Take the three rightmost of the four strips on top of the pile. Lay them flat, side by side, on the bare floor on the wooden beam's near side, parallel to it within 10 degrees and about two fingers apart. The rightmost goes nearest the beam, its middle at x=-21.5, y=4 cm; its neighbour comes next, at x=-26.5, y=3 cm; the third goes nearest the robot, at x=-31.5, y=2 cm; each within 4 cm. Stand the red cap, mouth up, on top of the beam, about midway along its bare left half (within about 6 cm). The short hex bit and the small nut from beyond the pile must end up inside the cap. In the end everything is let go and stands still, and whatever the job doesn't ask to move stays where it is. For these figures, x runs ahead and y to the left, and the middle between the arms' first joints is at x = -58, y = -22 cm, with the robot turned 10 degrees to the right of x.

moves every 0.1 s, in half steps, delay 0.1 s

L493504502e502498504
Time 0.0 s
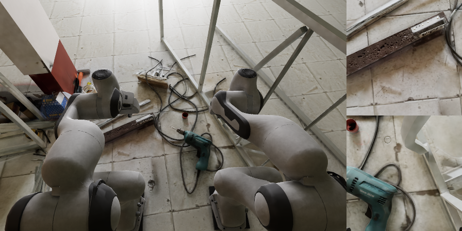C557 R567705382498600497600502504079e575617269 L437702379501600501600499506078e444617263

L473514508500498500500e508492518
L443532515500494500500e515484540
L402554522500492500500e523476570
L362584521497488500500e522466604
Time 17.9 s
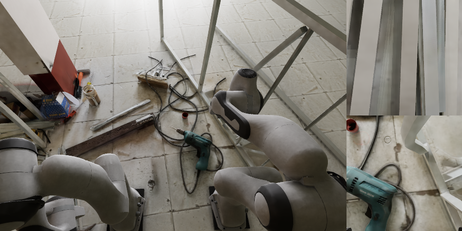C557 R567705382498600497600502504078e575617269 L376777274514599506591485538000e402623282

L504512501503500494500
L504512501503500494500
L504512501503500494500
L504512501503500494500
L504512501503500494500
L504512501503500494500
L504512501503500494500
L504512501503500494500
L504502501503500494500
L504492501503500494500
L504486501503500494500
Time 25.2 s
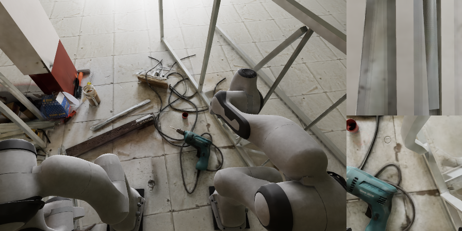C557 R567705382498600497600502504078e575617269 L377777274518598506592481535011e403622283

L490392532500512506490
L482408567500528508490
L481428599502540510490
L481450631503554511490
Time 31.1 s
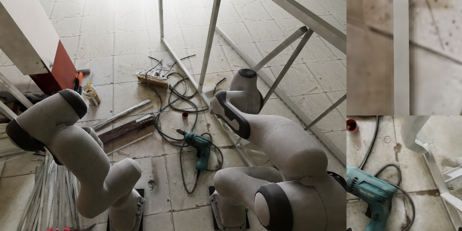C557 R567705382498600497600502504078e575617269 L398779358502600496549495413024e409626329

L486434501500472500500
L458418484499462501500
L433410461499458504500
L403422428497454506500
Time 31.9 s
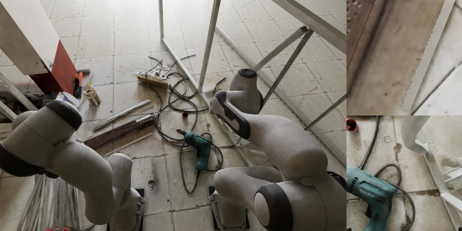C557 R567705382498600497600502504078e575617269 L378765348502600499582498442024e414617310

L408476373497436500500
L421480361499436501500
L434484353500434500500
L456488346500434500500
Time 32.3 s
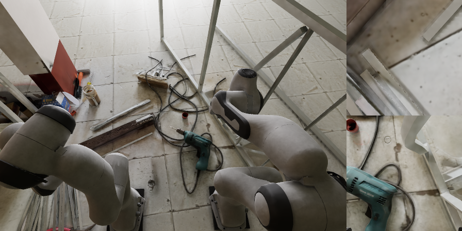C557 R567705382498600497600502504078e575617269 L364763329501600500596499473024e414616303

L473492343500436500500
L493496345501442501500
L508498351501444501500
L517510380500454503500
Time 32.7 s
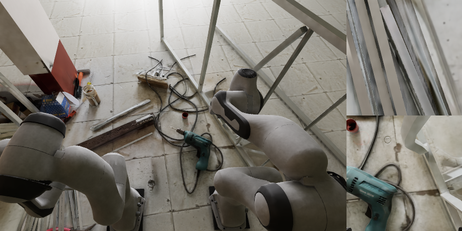C557 R567705382498600497600502504078e575617269 L359764305501600500600499506024e413616297

L518522406500464503500
L514540443501478501500
L510558471503488500500
L505564491503494497500
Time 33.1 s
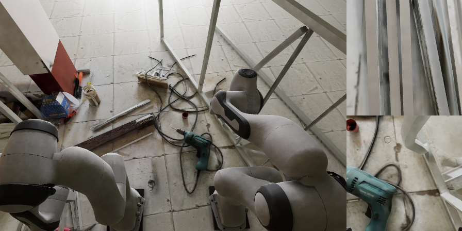C557 R567705382498600497600502504078e575617269 L361765290499600500597501524024e412617292

L501564499
L497548503
L490532502
L487520502
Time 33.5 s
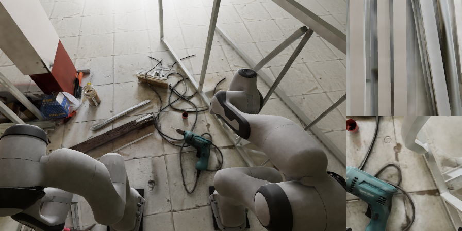C557 R567705382498600497600502504078e575617269 L363772290500600501597500526024e404620291

L487512499
L487510499
L490510499
L492510500
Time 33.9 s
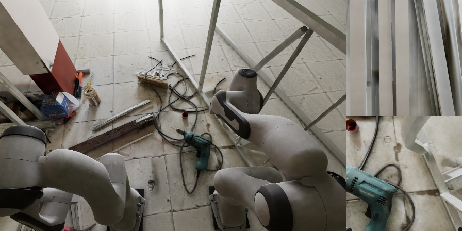C557 R567705382498600497600502504078e575617269 L362773290499600501597500526024e403621291

L494510500
L497508500
L500504500
hold
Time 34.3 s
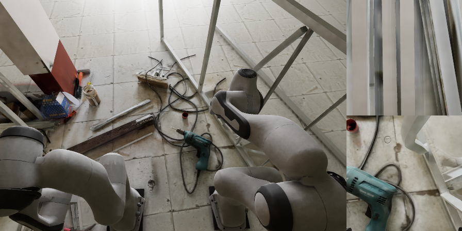C557 R567705382498600497600502504078e575617269 L361774290500600501597500526024e401622291

hold
L501496501
L501496501
L501496501
L501496501
L501496501
L501496501
L501496501
L501496501
L501496501
L501496501
L501496501
L501496501
L501496501
L501500501
L503504500499498501500
L503508500
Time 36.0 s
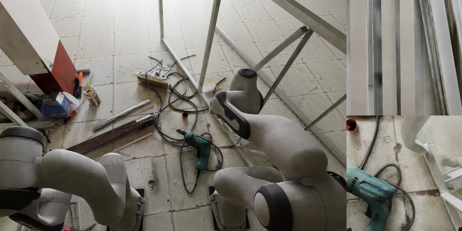C557 R567705382498600497600502504078e575617269 L361774290500600501597499526024e400623291

L503512500
L503516497
L503520494
L504524493
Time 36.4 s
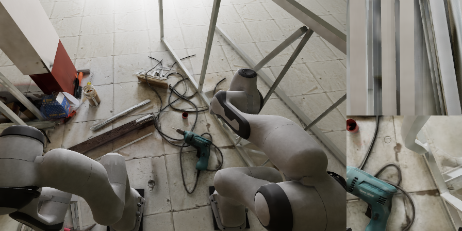C557 R567705382498600497600502504078e575617269 L361774291500600500596500526024e400623292

L504528493
L505528494
L504526493
L503524494
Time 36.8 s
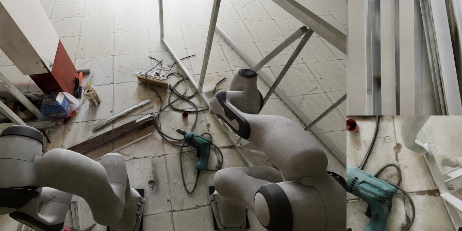C557 R567705382498600497600502504078e575617269 L361775291500600500596500526024e399623292

L501520493
L501520493
L501520493
L500518494
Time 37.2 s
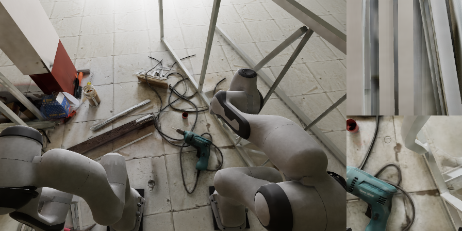C557 R567705382498600497600502504078e575617269 L362776290500600500596500527024e398624292

L500514497
L497508497
L494504497
L494504497
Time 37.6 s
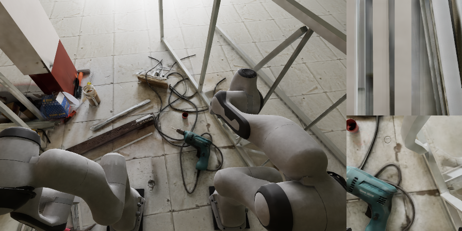C557 R567705382498600497600502504078e575617269 L362778290499600500596501527024e396625292

L496504499
L496504499
L499504499
hold
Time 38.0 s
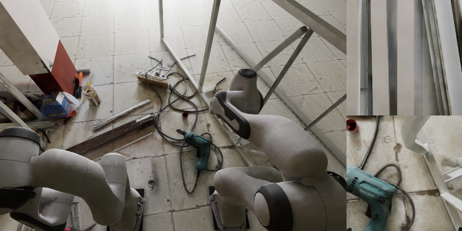C557 R567705382498600497600502504078e575617269 L362778290499600500596501527024e396625292

hold
L499502499501500499476
L499502499501500499476
L503504500500500497489
L504504498500500497490
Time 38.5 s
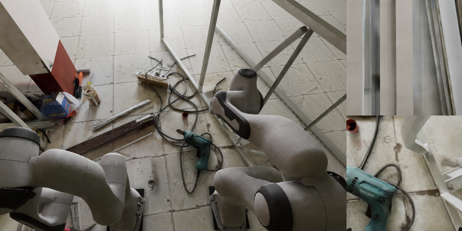C557 R567705382498600497600502504078e575617269 L361778290499600500596501527011e396625292

L504504498500500497490
L514504502
L523504505
L530504506
L536504508
L540504509
L544504511
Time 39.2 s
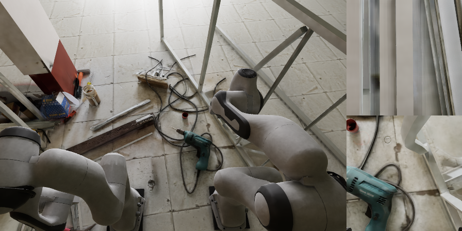C557 R567705382498600497600502504078e575617269 L361778290498600500596502527011e396625292

L547504510
L550504510
L549504509
L544504508
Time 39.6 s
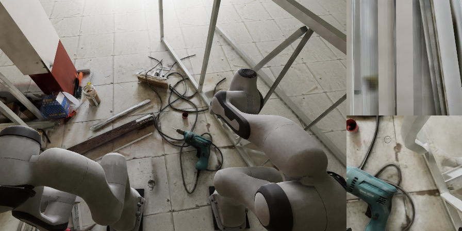C557 R567705382498600497600502504078e575617269 L363778291497600500596503526011e396625293

L540504507501498493490
L538504505501498493490
L538502505501498493490
L538502505501498493490
L537502507501498493490
L537502507501498493490
L537502507501498493490
L521498503501498493490
L503494500501498493490
L503484500501498493490
L503472500503498494490
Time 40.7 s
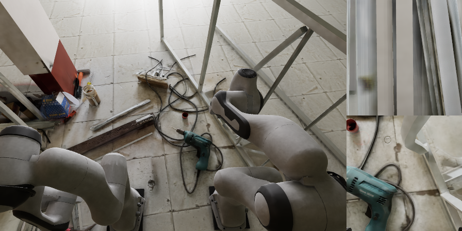C557 R567705382498600497600502504078e575617269 L364778291498600500596502526011e396625293

L503444503
L505414507
L506400529500510500490
L508392551497520500490
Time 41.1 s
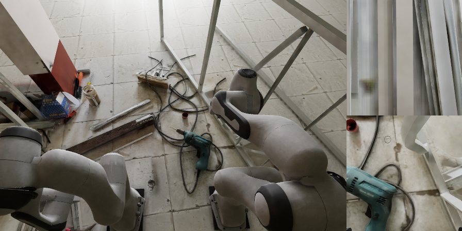C557 R567705382498600497600502504078e575617269 L363775292501600502596498526011e400623292

L520410588494536500490
L531430620494548497490
L545452641494560497490
L554464652494566495490
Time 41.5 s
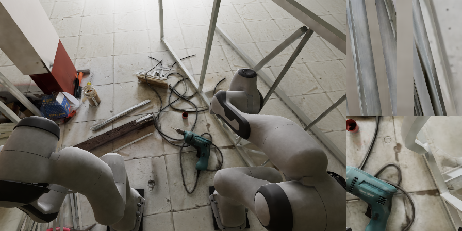C557 R567705382498600497600502504078e575617269 L362766307503600501600497509011e411617296

L572472647493572493490
L580476638493576493490
L596478620491580495490
L606482607491580495490
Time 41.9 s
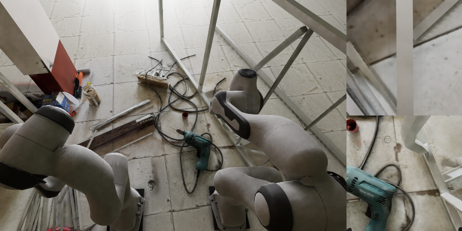C557 R567705382498600497600502504078e575617269 L373766332508600499596492473011e414616305

L623486585490580496490
L636492567491578498490
L648498545490576499490
L653504528490572499490
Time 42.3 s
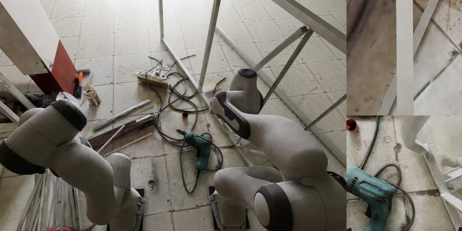C557 R567705382498600497600502504078e575617269 L391766351511599494578488438011e417616312

L635514509492564500490
L613524500494554500490
L579542488496534502490
L553558480497516500490
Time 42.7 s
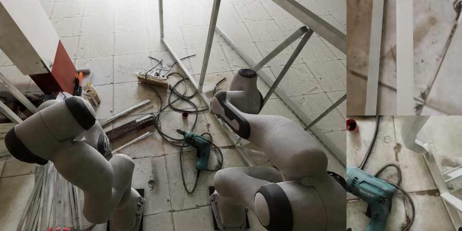C557 R567705382498600497600502504078e575617269 L412769357508599488553486416011e420617317

L527560476
L512556481
L501536490
L497518497
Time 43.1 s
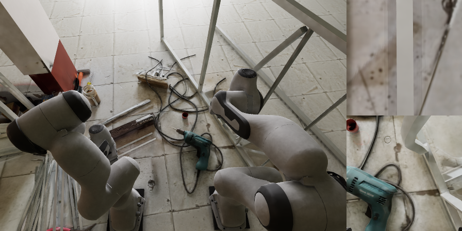C557 R567705382498600497600502504078e575617269 L417777354508599487549484414011e413622326

L496502499
L494494500
L496490499
L496490499
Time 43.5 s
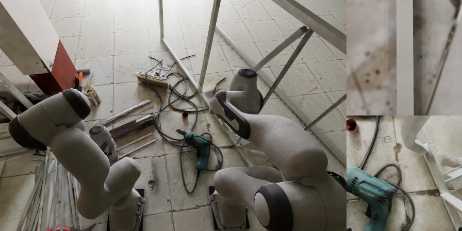C557 R567705382498600497600502504078e575617269 L417780354509599486549483414011e411625330

L497490500
L497490500
L497490500
L496490499
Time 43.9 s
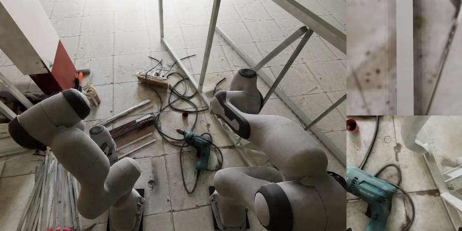C557 R567705382498600497600502504078e575617269 L417779354509599486549484414011e411625330

L496490499
L497490497
L498492496
L501494493
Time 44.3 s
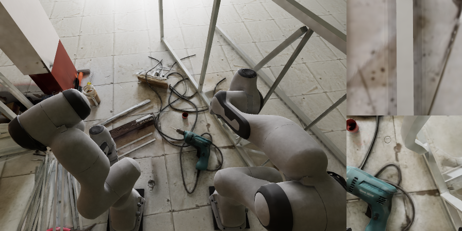C557 R567705382498600497600502504078e575617269 L417779354508599487549485414011e412624329

L504498493
L504498493
L503500494
hold
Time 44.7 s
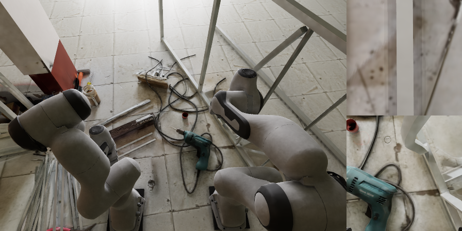C557 R567705382498600497600502504078e575617269 L417778354508599487549485414011e412624328

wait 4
L499504501
L499506501
L499506501500500500514
L499506501501500499513
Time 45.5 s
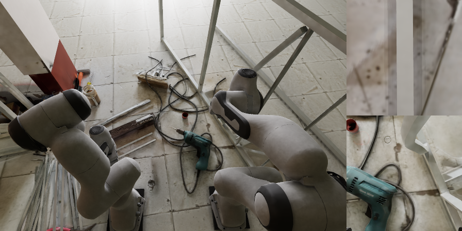C557 R567705382498600497600502504078e575617269 L417778353508599486549484414011e412624328

L500506503501502499513
L500506503
L502506504
L502506504
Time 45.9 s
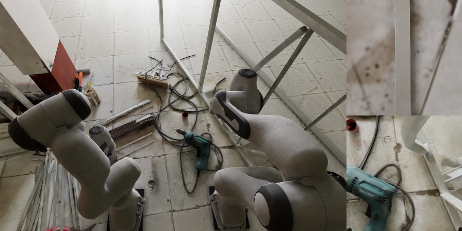C557 R567705382498600497600502504078e575617269 L417778353508599486549484414024e412624328

L503506506
L503506506
L502496507500496500500
L499486510500492500500
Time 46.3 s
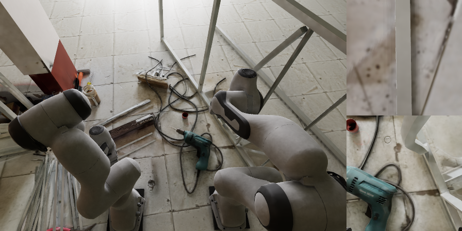C557 R567705382498600497600502504078e575617269 L417778353507599487548485414024e412624328

L488458516500482500500
L476430521500474503500
L441418500500468506500
L409416469499464510500
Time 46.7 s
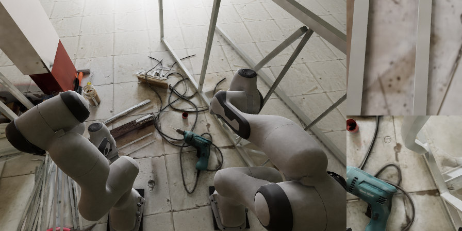C557 R567705382498600497600502504078e575617269 L416775359511599490556485419024e413622324

L375432430496458513500
L357450408495456512500
L351464397495452509500
L355472395496448507500
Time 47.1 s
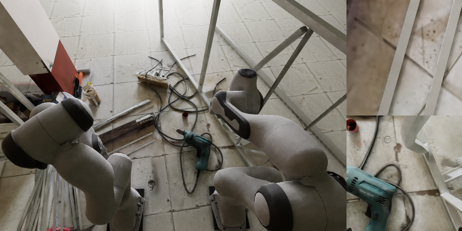C557 R567705382498600497600502504078e575617269 L398766354508599493573489433024e420616313

L362476388497444506500
L370478382499442504500
L386482367500442503500
L402484355500440503500
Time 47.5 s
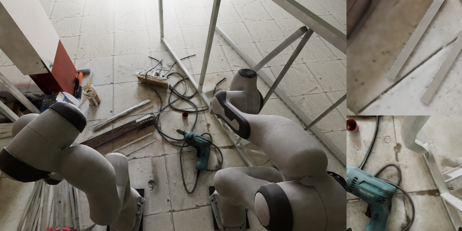C557 R567705382498600497600502504078e575617269 L376763338506600495590493457024e419615306

L429488341502440504500
L448490334502440504500
L473494330503444506500
L492496328503446506500
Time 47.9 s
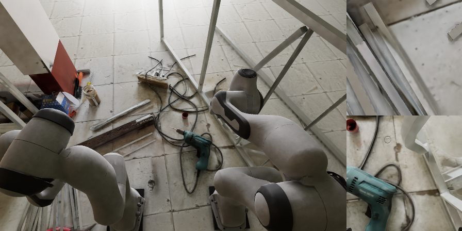C557 R567705382498600497600502504078e575617269 L364762315504600498599495487024e417615299

L510500328503448506500
L522502330503450506500
L526512356503456506500
L524524381503462506500
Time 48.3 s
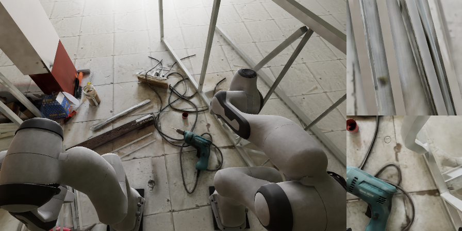C557 R567705382498600497600502504078e575617269 L362763289501600499599499514024e416615292

L522544425503476503500
L516566458503488500500
L512572484
L507570498
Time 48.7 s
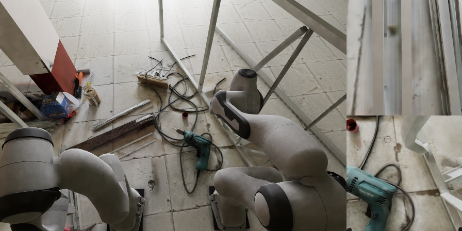C557 R567705382498600497600502504078e575617269 L364766276498600499596502528024e413617287

L500552503
L496534502
L496520499
L497510497
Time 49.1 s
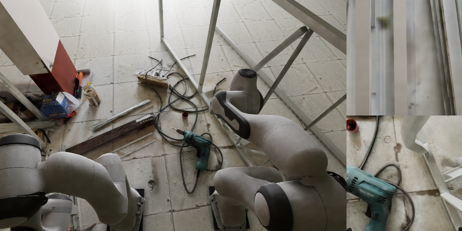C557 R567705382498600497600502504078e575617269 L365772276499600500596501527024e404621285

L500506497
L501506499
L503504500
hold
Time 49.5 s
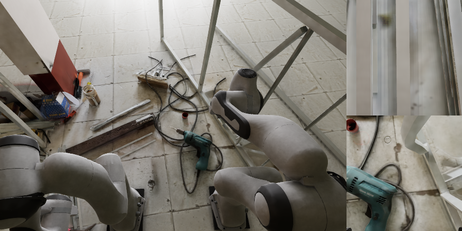C557 R567705382498600497600502504078e575617269 L365773276500600500596500527024e403622284

hold
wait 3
L499504499
L499508499500498500500
L499512499
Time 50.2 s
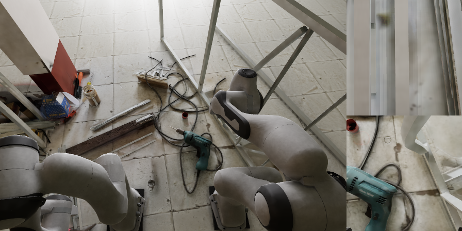C557 R567705382498600497600502504078e575617269 L365774276500600500596500527024e403622284

L499516499
L500518500
L499518501
L499518501
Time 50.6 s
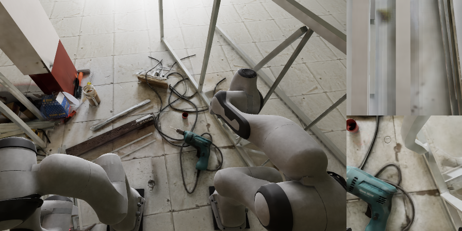C557 R567705382498600497600502504078e575617269 L365776276500600501596500528024e401623283

L497516503
L497512503
L497506503
hold
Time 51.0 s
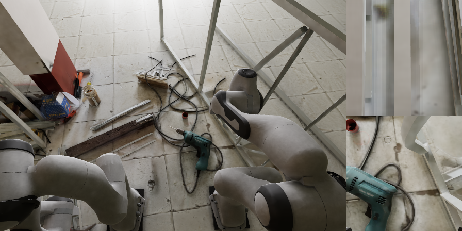C557 R567705382498600497600502504078e575617269 L365778276500600501596500528024e398625283

hold
hold
hold
L499498501500500500476
L500498500500500500476
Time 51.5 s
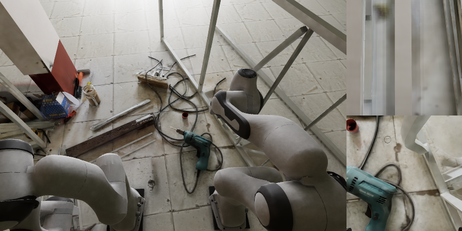C557 R567705382498600497600502504078e575617269 L365778276500600501596500528017e397626283

L500498500500498500489
L500498500500498500489
L500498500500500500489
hold
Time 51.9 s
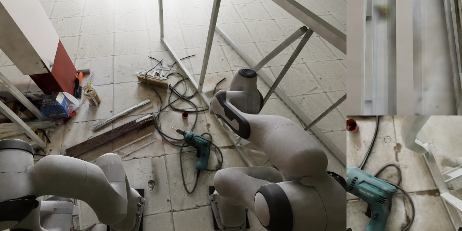C557 R567705382498600497600502504078e575617269 L365778276500600501596500528011e398625283

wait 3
L500488500
L500478500
L501450501
L503420503
L504404522500508497490
L506396541498516496490
L514416577495532493490
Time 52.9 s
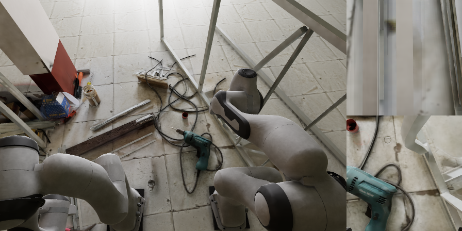C557 R567705382498600497600502504078e575617269 L362772278501600501596499527011e404621285

L518438608494548489490
L529462637492562485490
L536476654491572483490
L553486653489580482490
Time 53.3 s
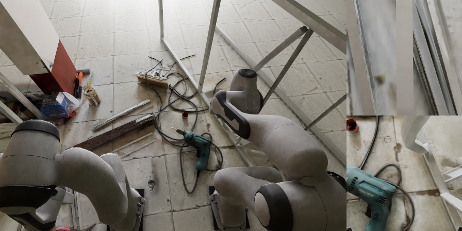C557 R567705382498600497600502504078e575617269 L362764295506600499600494504011e414616293

L565488646488584481490
L584490630488586481490
L598492616488588481490
L614496595486586482490
